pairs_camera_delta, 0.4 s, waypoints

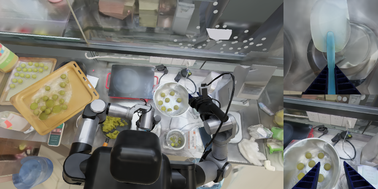R 305 -5 953, -16 -53 83, 98 -17 8, 49. L 24 221 1125, -2 30 95, 100 -2 3, 14. Camera 1195, 2 -35 -94

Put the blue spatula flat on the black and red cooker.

R: grip=-1 | L: position x=-45 y=-129 z=-64 rotation rx=+0.3 ry=+0.4 rz=-0.1 grip=-14
